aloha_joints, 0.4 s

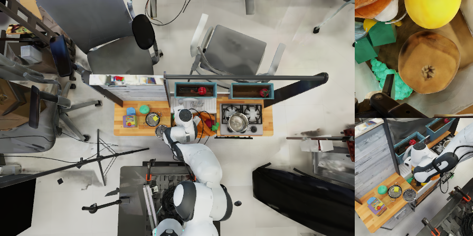R joints -26 69 22 -92 -34 149 -48, 612 -20 106, -6 10 -99, -88 47 10, 89. Camera 528 -16 1308, 10 0 -99, 4 -100 0
[-0.462, 1.197, 0.392, -1.601, -0.595, 2.603, -0.830, 1.00]

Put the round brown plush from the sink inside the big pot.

[-0.431, 1.294, 0.362, -1.513, -0.618, 2.658, -0.829, 1.00]
